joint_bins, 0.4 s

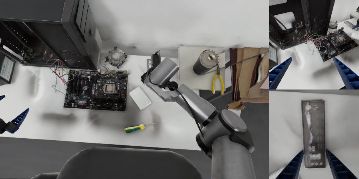R joints -48 -27 51 -74 145 -71 136, 440 -107 12, 26 2 -97, 7 -100 0, 53. L joints 30 25 53 -124 -87 -78 -38, 247 409 244, 75 -31 -58, -40 -92 -2, 101. Camera 165 -30 886, 25 2 -97, 6 -100 0

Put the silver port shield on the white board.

126 116 123 99 122 108 131 31 128 128 128 128 128 128 128 255
